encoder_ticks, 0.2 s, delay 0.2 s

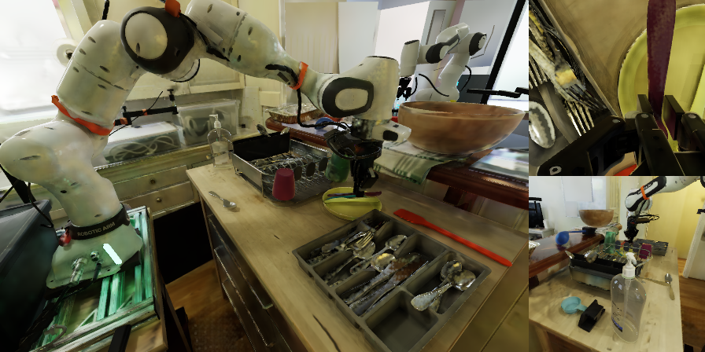R joints -16 42 -12 -77 10 118 0, 670 -300 96, -1 2 -100, 49 87 1, 15. Camera 181 -646 425, 42 80 -44, 87 -49 -6
1866,2523,1916,1171,2159,3393,2047,15

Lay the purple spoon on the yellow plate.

1877,2610,1917,1255,2162,3387,2108,0
